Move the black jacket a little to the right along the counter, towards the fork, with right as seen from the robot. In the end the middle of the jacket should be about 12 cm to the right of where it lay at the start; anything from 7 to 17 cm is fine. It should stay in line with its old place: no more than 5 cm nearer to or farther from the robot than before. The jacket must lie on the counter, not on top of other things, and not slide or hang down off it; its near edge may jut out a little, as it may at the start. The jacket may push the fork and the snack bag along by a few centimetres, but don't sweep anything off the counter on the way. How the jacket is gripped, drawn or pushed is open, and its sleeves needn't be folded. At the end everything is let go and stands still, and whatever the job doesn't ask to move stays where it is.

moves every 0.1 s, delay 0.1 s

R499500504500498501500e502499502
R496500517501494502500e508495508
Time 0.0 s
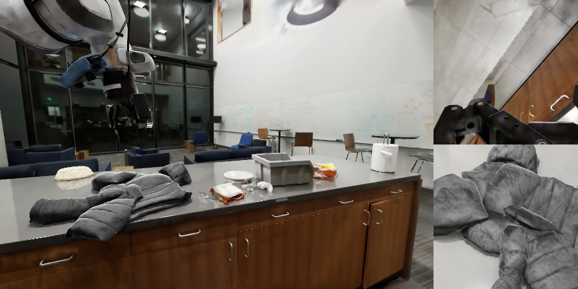C507 R448517366517599498420515558084e404460254

R491500536503488505500e517489519
R484501560505480508500e527483533
R476502582507474511500e536478549
R470506601508469513500e543476565
R464512615508466514500e546478581
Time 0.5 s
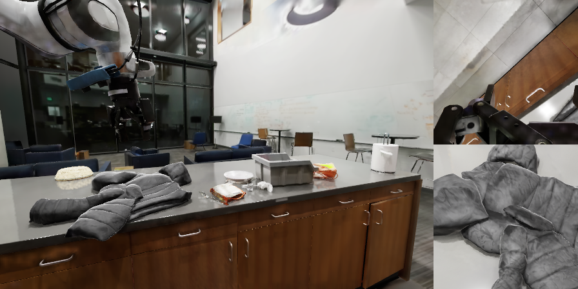C507 R440519389508599511406504535084e411456266

R459520626509464514500e545484596
R454530633510463513500e539493607
R467524598507474509500e527498584
R464531598507474508500e520507587
R458537602510473506500e513516590
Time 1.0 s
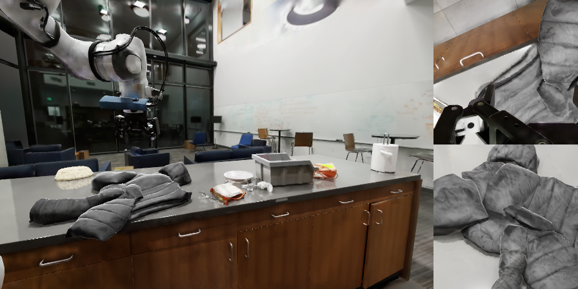C507 R426529424492598520400492500084e421453292

R447547611512470505500e506525597
R442560611513470503500e498535602
R459548582509479502500e496530577
R461551575509481500500e490535572
R462550569510481498500e485539565
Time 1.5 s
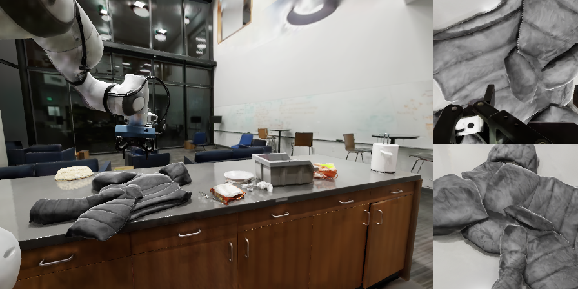C507 R406551458480594529407491465084e421463322

R459552566511481497500e481542561
R459553559510482496500e480543555
R466546549508485496500e481539546
R478531537506490497500e486530533
R490514526505494499500e492519520
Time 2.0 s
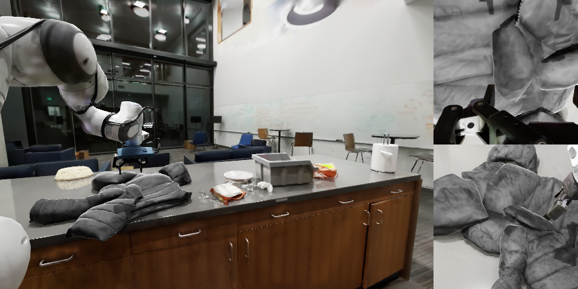C507 R392570473478592533415499447084e416473337

R498501517504497500500
R502495511503498500500
R502493508
R501495507
R500497505
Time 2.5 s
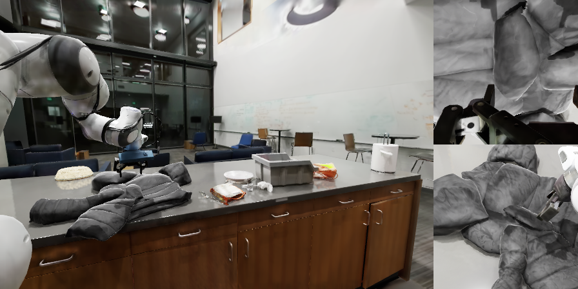C507 R392569475478591535416500446084e415476340

R500498504
R499500503
R499501502
hold
hold
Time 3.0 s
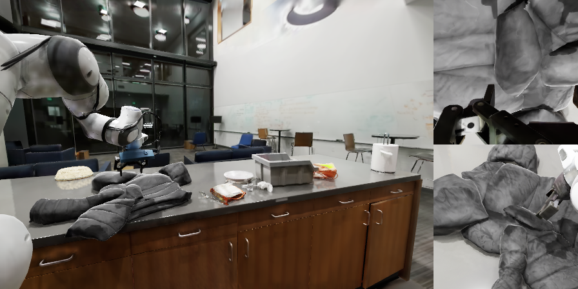C507 R392569476477591536416501445084e414476340

hold
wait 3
R500509503
R499519508
R498531514
R497540520
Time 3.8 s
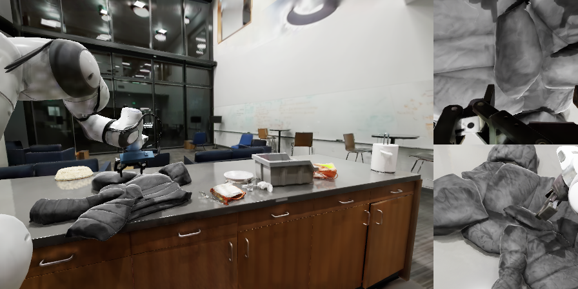C507 R392574478477591534416500445084e414480343

R497534520
R495535521
R494531521
R493528520501500501500
R493520516
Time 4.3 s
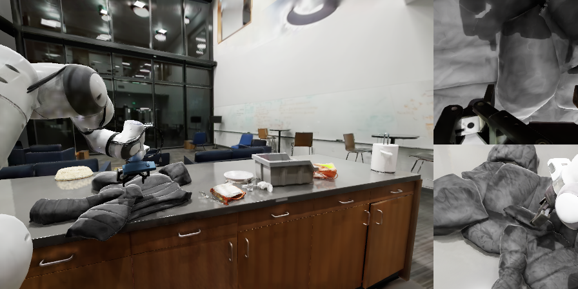C507 R391587483478592534416500445084e413488350

R494517515
R494514513
R494513512
R494512511
R495510510
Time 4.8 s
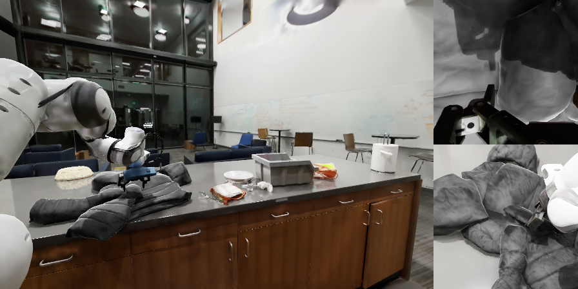C507 R390593486478592533417500445084e412494353

R496506508
R496506507
R496506507
R495507507
R495507507
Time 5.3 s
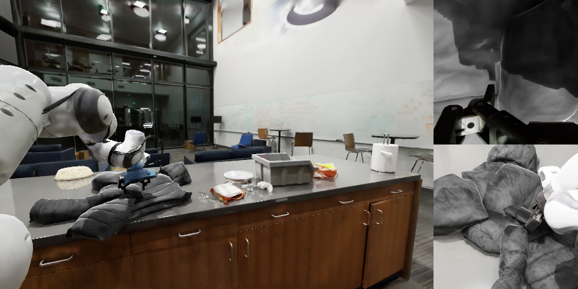C507 R389596487478592533417500445084e412496355

R496505506
R497503505
R497502504
R497502503
R498502502
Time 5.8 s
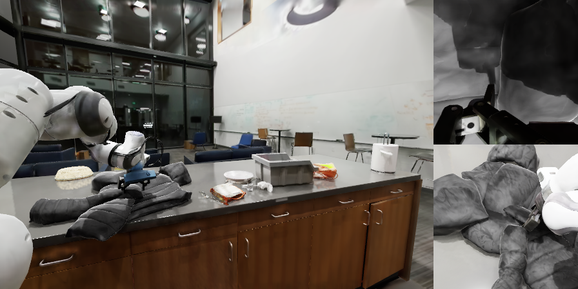C507 R389596488478591534417500445084e412497355

R499502501
R500502501
hold
hold
hold
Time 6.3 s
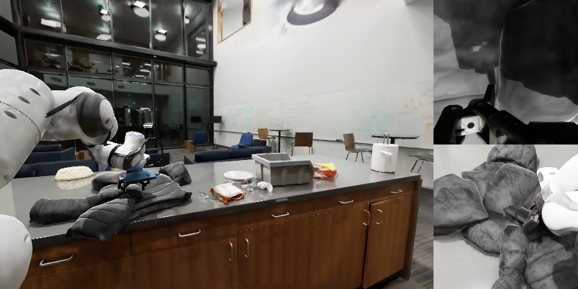C507 R388596488477591535416500445084e412498355

hold
hold
R500501500500501500460
R500501500500501500460
R501501500500500500460
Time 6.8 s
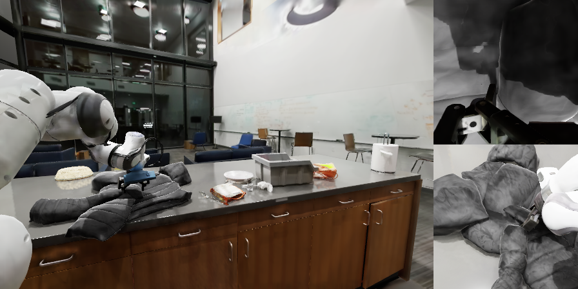C507 R387596489476591535416499445067e412498355

R503502499500500500460
R504502499500500499460
R506503499500500499460
R504502498499500499460
R503500497499500499463
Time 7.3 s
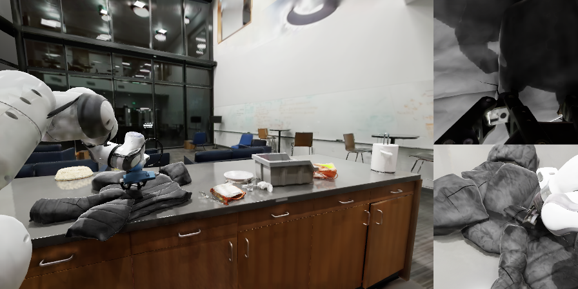C507 R387596489476590536416500446023e412498356

R503501496499500499472
R503501495498500499481
R509498497498502499488
R514495499498504499488
R524493503498508499488
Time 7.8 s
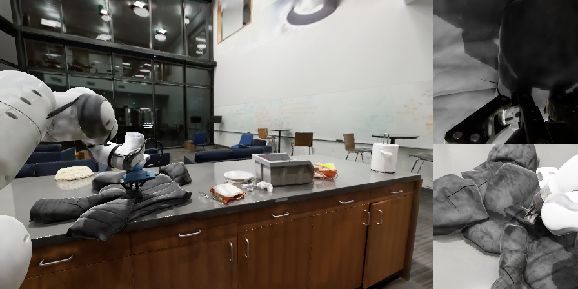C507 R388596490477590536415499447012e412498356

R534491506498511499490
R543491511499512499490
R545491514499512499490
R537492513500510500490
R532492513500508500490
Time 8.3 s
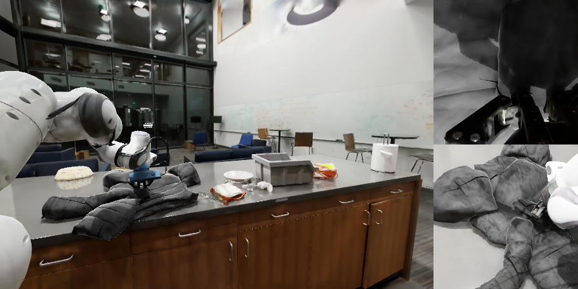C507 R400595492482591538410500457012e414499356

R526492513500507500490
R522492512500506500490
R519491512500505500490
R515491510500504500490
R514491509500503500490
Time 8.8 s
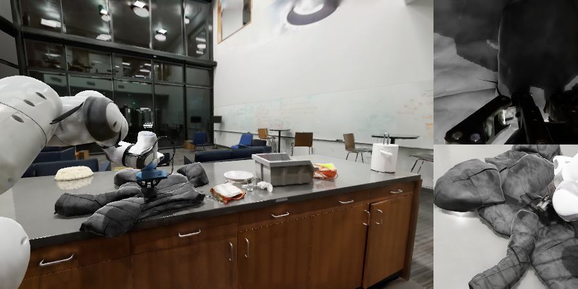C507 R407595495484591538407500462012e416501357

R513491508
R513491508
R514491508
R515491509
R513491508
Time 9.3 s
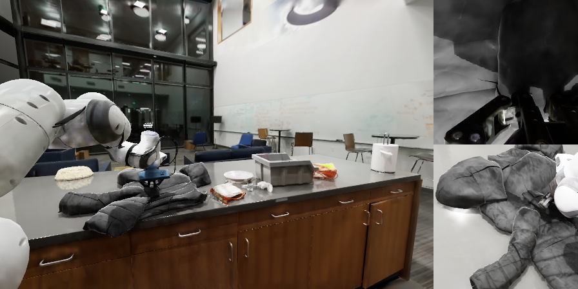C507 R410595496484591538407499463012e417503358

R510491507
R507491505
R505491505
R504492504
R502494503
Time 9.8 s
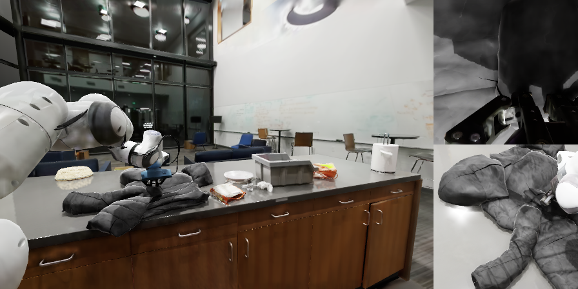C507 R413594497485591539407500464012e418504359

R501496501
hold
hold
hold
hold
R499500500500501501540
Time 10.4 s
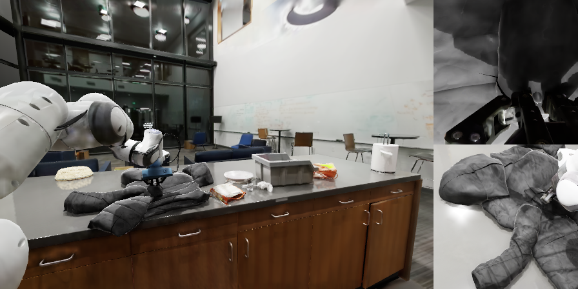C507 R413593498485591539407500464012e418504359

R499500500500501501540
R499499500500500500540
R497499499500499500540
R497495497500499500540
R498490495500499500540
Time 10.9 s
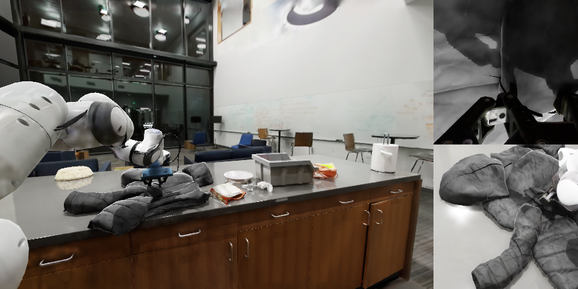C507 R414593498485591539406500465051e418503358

R500478489500499500538
R502466484500499500529
R505452475499499500521
R507443466498499500512
R507446462
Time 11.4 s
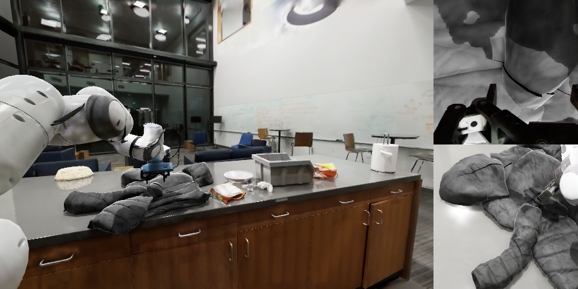C507 R416580497485590541406500466084e419496355

R505453461497498500500
R502472466497498500500
R500488472497498499500
R499499477497498499500
R499504481498497499500
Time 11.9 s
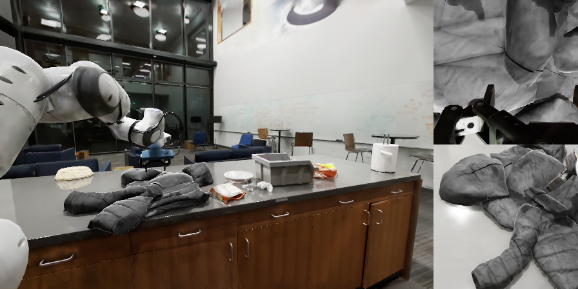C507 R417569492484590541406499466084e419487350

R498503484498497499500
R498501486499497499500
R498499488499497499500
R498500490
R499501493
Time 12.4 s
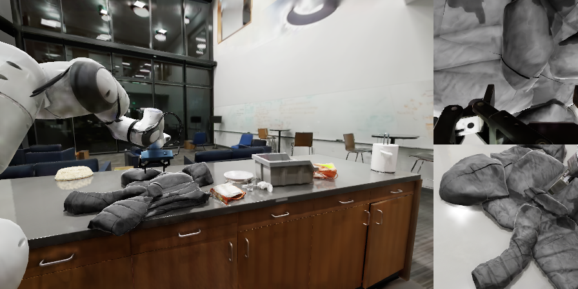C507 R417570489484591539407499464084e419485348

R500502497
R501502500
R501502503
R501501504
R501501504
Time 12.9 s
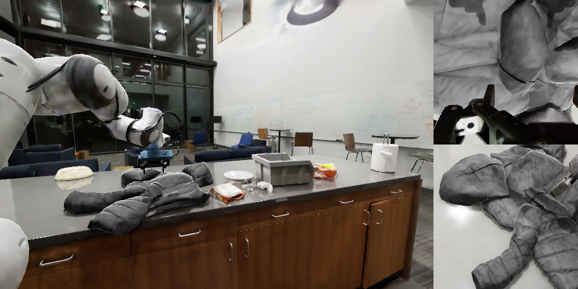C507 R417570487484591538407499464084e419484347

R501501504
R500501504
R500501503
R500501503
R500501503
R500501503
R500501503
R500501503
R500500503
R500500503
R500499502
hold
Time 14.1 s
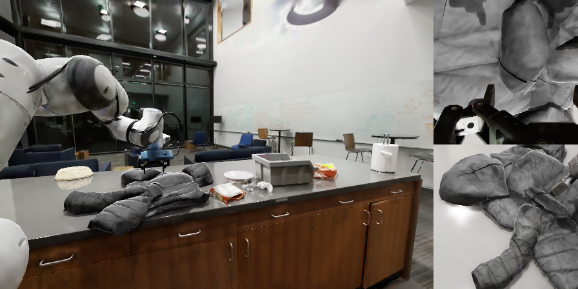C507 R417570488484591539407499464084e419484348

hold
hold
hold
hold
hold
